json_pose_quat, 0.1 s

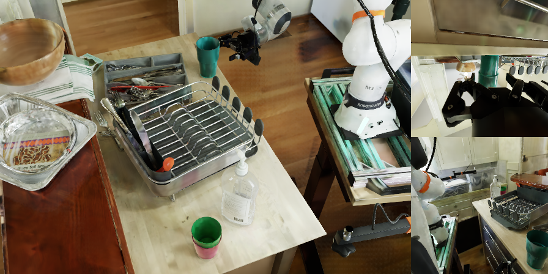R 437 -337 54, 83 56 1, -56 83 -2, 84. Camera 644 981 1035, -7 -67 -74, -99 11 0
{"arm": {"position": [0.437, -0.337, 0.054], "rotation": [0.681, -0.212, 0.672, 0.199], "gripper": 0.084}}

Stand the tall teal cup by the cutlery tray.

{"arm": {"position": [0.433, -0.334, 0.062], "rotation": [0.680, -0.211, 0.668, 0.216], "gripper": 0.085}}
